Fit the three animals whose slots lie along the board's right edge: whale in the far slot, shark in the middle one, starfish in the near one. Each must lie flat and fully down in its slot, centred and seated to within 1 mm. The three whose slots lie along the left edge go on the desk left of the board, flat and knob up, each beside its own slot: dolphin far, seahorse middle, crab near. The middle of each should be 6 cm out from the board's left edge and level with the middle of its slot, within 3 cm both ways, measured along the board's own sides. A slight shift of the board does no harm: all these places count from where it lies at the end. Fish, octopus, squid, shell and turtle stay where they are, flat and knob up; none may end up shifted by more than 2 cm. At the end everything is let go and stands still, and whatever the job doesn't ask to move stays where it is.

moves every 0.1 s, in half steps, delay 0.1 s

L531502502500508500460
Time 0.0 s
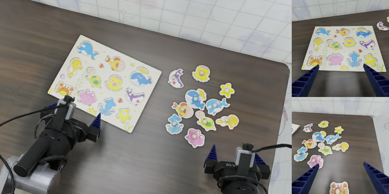C576 R560761277508561579599501489104e542714158 L453761306531560574592501461104e413715193

L559504504498514500460
L571504504498518500460
L571504504500518500460e473510550
L571506504500518500470e468510557
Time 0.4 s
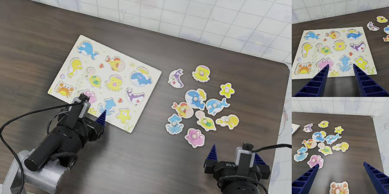C576 R560761277508561579599501489104e542714158 L466762307539560570587500451040e414718199

L573506504500520502487
L571506504498518502500
L570506506498516500500
L570506506500516500500e498510559
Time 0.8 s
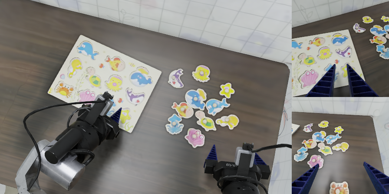C576 R560761277508561579599501489104e542714158 L479763308546561564581501441028e412720209

L571508504500518500500e493506566
L571508504500520502500
L571508504498518500500
L569508504498518500500
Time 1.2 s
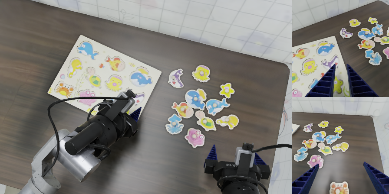C576 R560761277508561579599501489104e542714158 L494764309554561558573501431028e413722221

L569508504500518502500
L569510504500516502500e517498562
L571510502498516500500e516494568
L567510504500518502500
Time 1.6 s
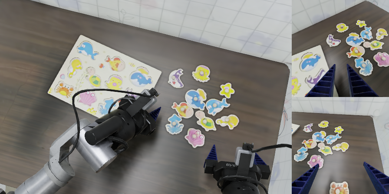C576 R560761277508561579599501489104e542714158 L509766309561562550564500423028e418723232

L567510504500518502500
L569512504498518502500
L570512506498518500500
L568512506500516500500e533482562
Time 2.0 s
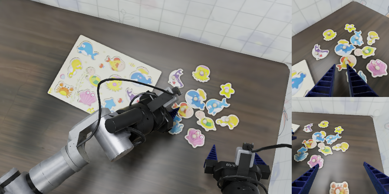C576 R560761277508561579599501489104e542714158 L526769310567563540551500414028e426721245

L565512505500516502500e535476562
L565514505501518504500
L566512507500516502500
L539508504500510500500
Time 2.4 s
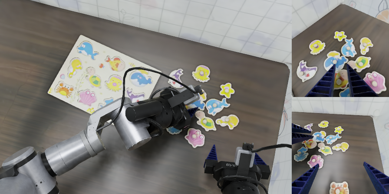C576 R560761277508561579599501489104e542714158 L538771310570563532542500409028e433717254

L531508504500508502500
L537510503500508502500e528472538
L539506504500508500500e528470540
L521508505503508504500
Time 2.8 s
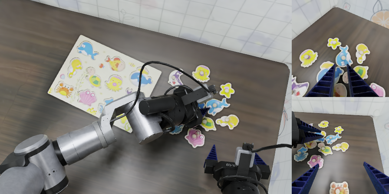C576 R560761277508561579599501489104e542714158 L546772311572563527536499407028e440713261

L517510504500506502500
L516510502
L513512504500502500500
L512508500e511482519
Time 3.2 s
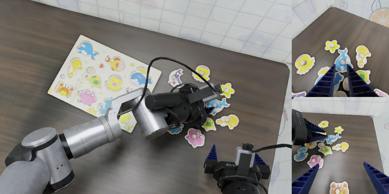C576 R560761277508561579599501489104e542714158 L550774311573564524532500405028e444710264

L508508503500502502500e509480521
L507508503503504504500
L508508503502504500500
L510506501
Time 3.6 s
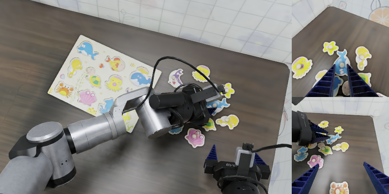C576 R560761277508561579599501489104e542714158 L552776311573564523530500405028e446707266

L503506504
Le503492508
Le501492508
hold
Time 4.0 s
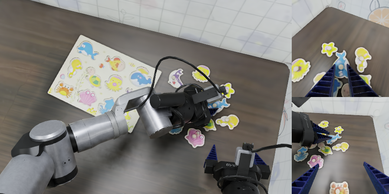C576 R560761277508561579599501489104e542714158 L553777311574564523529500404028e448706267

hold
hold
L500506502
L502512500
L504514497
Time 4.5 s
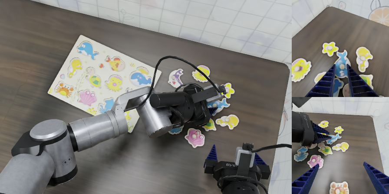C576 R560761277508561579599501489104e542714158 L553777312574564523530500405028e448706267

L502514498
L502512500
L502510500e507488509
L502508500e506488511
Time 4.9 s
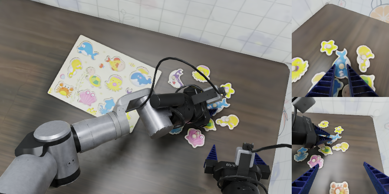C576 R560761277508561579599501489104e542714158 L554780311574564523530500405028e450706267

L496510501
L498506500
hold
hold
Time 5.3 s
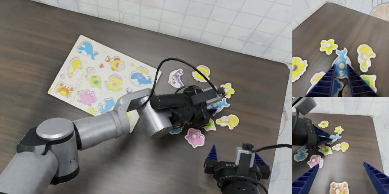C576 R560761277508561579599501489104e542714158 L553781312573564523530500405028e450705268

hold
hold
L502500498500500500473
L500500498500500500473
L500500500500500500488
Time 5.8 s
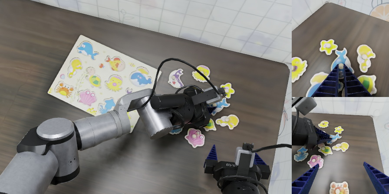C576 R560761277508561579599501489104e542714158 L553781311574564523530500405012e450705268

L500502500498500500490
L498502500498500502490
L500500500500500502490
L500470498
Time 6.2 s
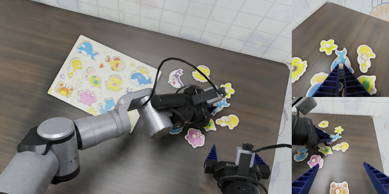C576 R560761277508561579599501489104e542714158 L553781312573564523530500405012e450704268

L500442498
L504454499
L504484497
hold
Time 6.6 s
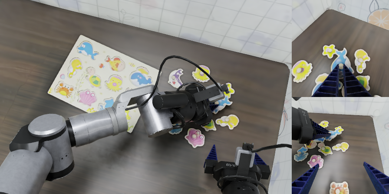C576 R560761277508561579599501489104e542714158 L554774311573564523529500404012e447704270

hold
hold
hold
R492502513498500500460 L474498514500494500490
R483502525498500500460 L449498525500488500490
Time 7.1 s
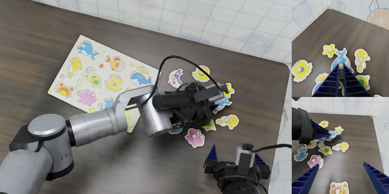C576 R560761277508562578599500489097e542714159 L552774312573564523530500405012e445704270

R478502531498500500460e516514528 L438500529500486500490
R478504529498500500460e528512528 L441496527500486498490
R476502532498498500469 L439496529500486498490
R478504529498500500486 L439498527500486500490
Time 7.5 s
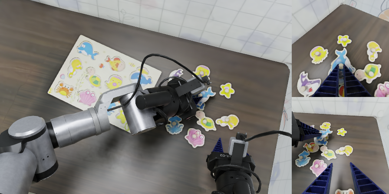C576 R556762283508563577599500489036e544717165 L540773318570564531540500408012e435707269

R478504531 L439498527500484500490
R476506530496500501500e531510536 L441498529500486500490
R478504529e546510538 L439498529500486500490
R478502531498498498500 L438498529500484500490
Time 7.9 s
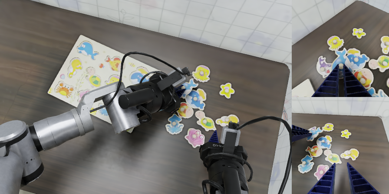C576 R552763289509564576599501488028e545720172 L527773325566564538550500413012e426708267

R478506529 L439500527500486500490
R478506531498500500500e522506539 L439498529500486500490
R480506529e534504542 L440498531500486500490
R480504529498500498500 L439500529500486500490
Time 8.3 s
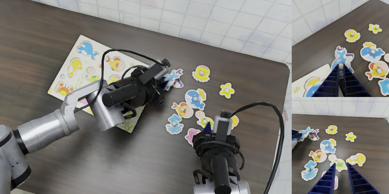C576 R548764295509565575599501487028e548722180 L513773331562564545559500420012e418709265

R478506529 L438500529500484500490
R476506530496500501500e523502545 L438500529500484500490
R480508529e535498547 L438500529500486500490
R480506531 L438500531500486500490
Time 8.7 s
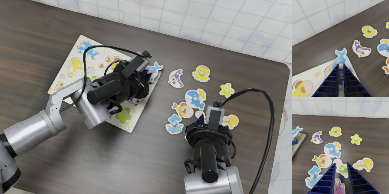C576 R543765301510567574599501487028e551723188 L500773337556564552568500427012e412708262

R480508529498500500500 L440500531500484500490e479504483
R480506529496500501500e515496546 L439500529500486500490e481504482
R482506529e523494549 L438502529500486498490
R480506529498500498500 L436500531502484500490
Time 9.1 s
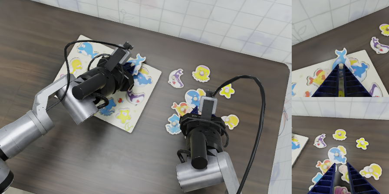C576 R539766307510568573599501486028e553722197 L487773343550564558575500434012e407708260

R480508527 L436504529500484500490
R478508529496500501500e511492547 L438504529500486500490
R480510529e519488550 L436502531500484500490
R482506531 L436502529500484500490
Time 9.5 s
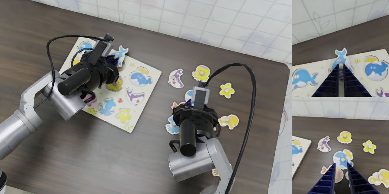C576 R535768313510570571599501486028e553721206 L474773350544564563582500443012e403707258

R480508527498500500500 L436504531500484500490
R480508529 L434504532500484500490
R482508529496500501500e509482549 L436504529500486500490
R482510529e514478555 L436504529500486500490
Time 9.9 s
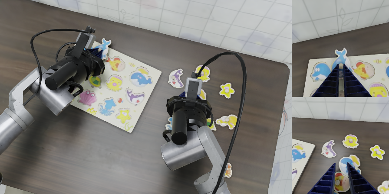C576 R531769319509571570599501486028e552720214 L461773356537564568588500453012e401706257

R482506531497500496500 L436504529500484500490
R480510527 L436504529500484500490
R480510529 L434506530500484500490
R484510529498500500500e503476546 L436504531500484500490
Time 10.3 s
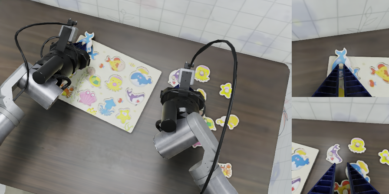C576 R527771325510572569599500485028e552716223 L448774362529564571593500463012e400705258

R484508529496500501500e507472549 L438500533500486500490
R488506528 L446500530500486500490
R486506516 L461500522500490500490
R490506512 L474506516500494500490
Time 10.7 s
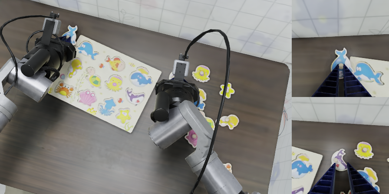C576 R524773331510573567599500485028e551712230 L435775368521564573596500472012e399703260

R492506513498502500500e504478530 L474510516500494502490
R492506513e507476533 L475512512500494500490
R496502515 L483508510
R495504507 L487508508500498500490
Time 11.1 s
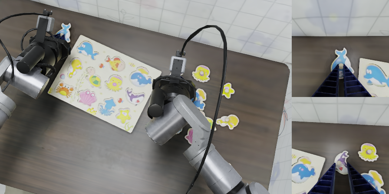C576 R522774333511574567599500484028e550709235 L430777370518564574597500476012e401703261

R495506505 L493508505e512508500
R497510505e507486517 L500510502e514510500
R497510505e509482519 L498514500
R501508504 L496512503
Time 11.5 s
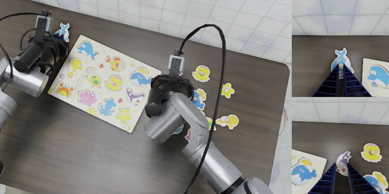C576 R521775335510574567599500484028e550708237 L428780371518564574597500477012e402704262

R498510502 L502510502
R496508503 L502510502
R498504502 L502506502
Re503490510
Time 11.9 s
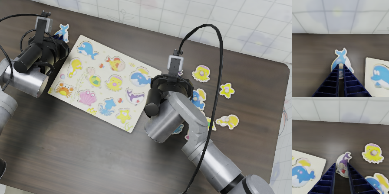C576 R521777335510574567599500484028e550707238 L428781371518564575597500477012e403704262

Re505490509
hold
hold
hold
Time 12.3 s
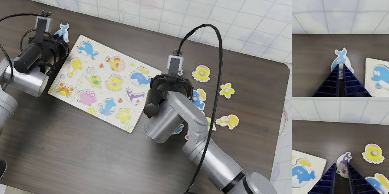C576 R521777335510574567599500484028e551706239 L428781372518564575597500477012e403704263

R500506500
R500512500
R500514498
R500514498
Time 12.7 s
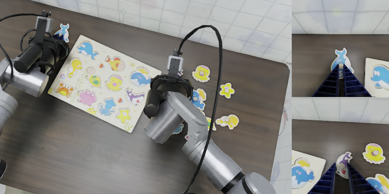C576 R521778335510574567599500484028e550706239 L429781372518564575597500477011e404704263

R500514498e504490512
R500508498e506486513
R504504501
R502508500
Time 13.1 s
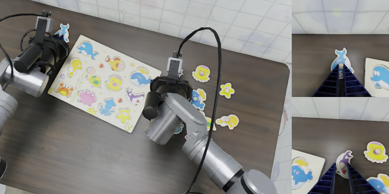C576 R521780335510574567599500485028e551705240 L429781372518564575597500477011e404704263

R502506498
hold
hold
hold
R498500500498500500472 L500500498500498500517
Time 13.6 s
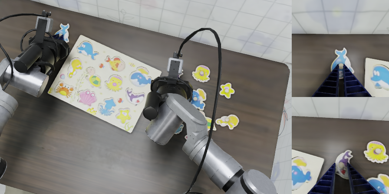C576 R521781335511574567599500484028e550705241 L429781372518564575597500477011e404704263

R500500500498500500472 L500500498500498500517
R500498500500500500487 L498498500500500500512
R500500500500500500489 L494498503
R500500500500500500489 L496498503
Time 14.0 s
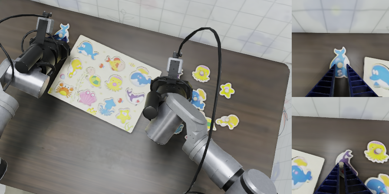C576 R521781335510574566599500484012e550705241 L429781371518565574597499477027e404704262

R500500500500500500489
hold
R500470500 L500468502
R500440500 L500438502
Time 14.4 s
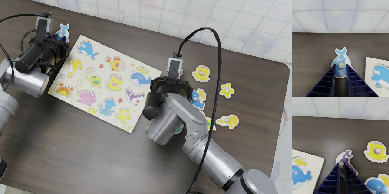C576 R521780335511574566599500484012e551704241 L428781371517565574597500478027e403704262

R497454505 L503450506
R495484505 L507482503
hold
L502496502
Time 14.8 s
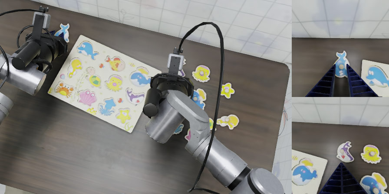C576 R521774335510574566599500485000e554703241 L428774371517565574597500478027e400703261

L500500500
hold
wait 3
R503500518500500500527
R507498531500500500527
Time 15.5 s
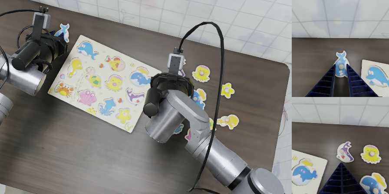C576 R521774336510574566599500485004e553703242 L428774371517565574597500478027e400703261

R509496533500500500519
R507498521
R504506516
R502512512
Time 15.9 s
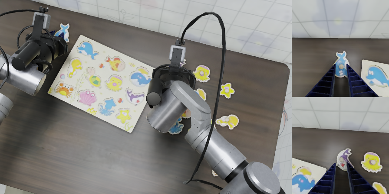C576 R522774341510574566599500485027e551700245 L428774371517565574597500478027e400703261

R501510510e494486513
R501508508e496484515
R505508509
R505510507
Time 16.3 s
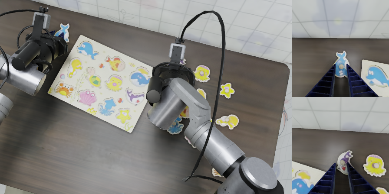C576 R522776343510574566599500485027e549698247 L428774371517565574597500478027e400703261

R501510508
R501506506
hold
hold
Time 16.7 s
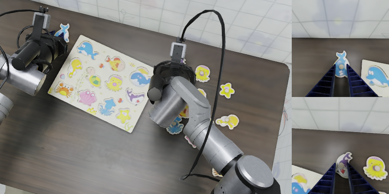C576 R523777344510574566599500484027e547698248 L428774371517564574597500478027e400703261

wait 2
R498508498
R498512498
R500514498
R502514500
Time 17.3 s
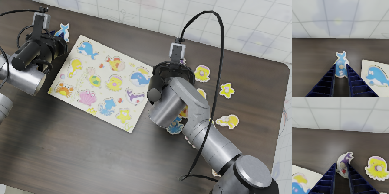C576 R522778344510574566599500485027e546698248 L428774371517564574597500478027e400703261

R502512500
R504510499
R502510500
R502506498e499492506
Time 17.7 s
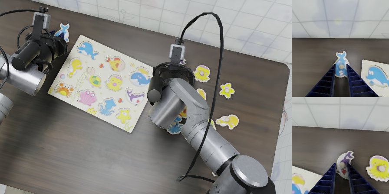C576 R522781344510574566599500485027e545698248 L428774371517564574597500478027e400703261

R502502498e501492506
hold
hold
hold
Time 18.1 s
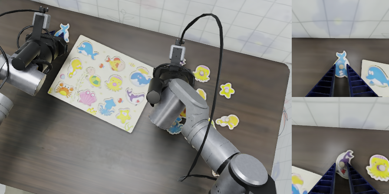C576 R523781344510574566599500484027e545698248 L428774371517564574597500478027e400703261

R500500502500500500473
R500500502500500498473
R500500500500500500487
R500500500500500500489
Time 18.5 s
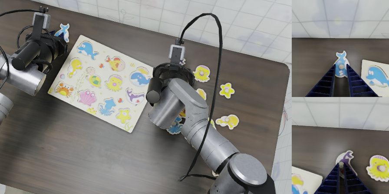C576 R522781344510574566599500485012e545697248 L428774371517564574597500478027e400703261

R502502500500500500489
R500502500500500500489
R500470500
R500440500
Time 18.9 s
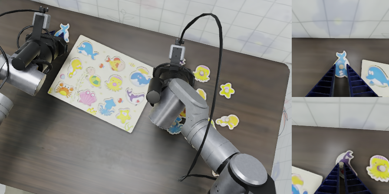C576 R523780344511574566599500484012e545697248 L428774371517564574597500478027e400703261

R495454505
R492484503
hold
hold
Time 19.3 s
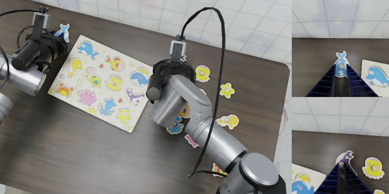C576 R523774344510574566599500485012e550696249 L428774371517564574597500478027e400703261

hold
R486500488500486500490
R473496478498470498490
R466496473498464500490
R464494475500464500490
